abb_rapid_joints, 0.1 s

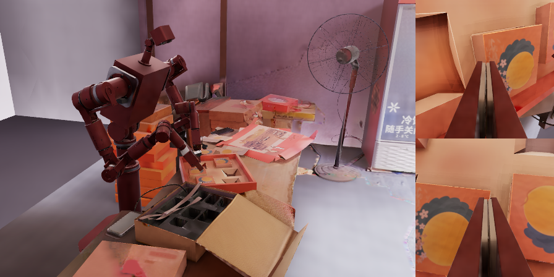R joints 133 -94 -99 -109 16 96 -20, 377 -129 91, 46 37 -81, 60 -80 -3, 0. L joints 33 103 -24 -96 -19 88 -99, 331 -35 86, 27 -46 -85, 29 -80 53, 0. Camera 977 -1679 846, -32 88 -34, 94 34 0
T_ROB_R: MoveAbsJ [133.1,-94.5,-98.7,-108.7,16.1,96.4,-20.2], vmax, fine, tool0;
T_ROB_R: g_MoveTo 0.0;
T_ROB_L: MoveAbsJ [33.1,103.1,-23.8,-95.7,-19.0,87.6,-98.6], vmax, fine, tool0;
T_ROB_L: g_MoveTo 0.0;

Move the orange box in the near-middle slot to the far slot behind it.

T_ROB_R: MoveAbsJ [132.9,-94.1,-98.8,-108.8,16.1,96.1,-18.4], vmax, fine, tool0;
T_ROB_L: MoveAbsJ [33.5,103.6,-23.9,-95.2,-18.7,87.5,-100.1], vmax, fine, tool0;
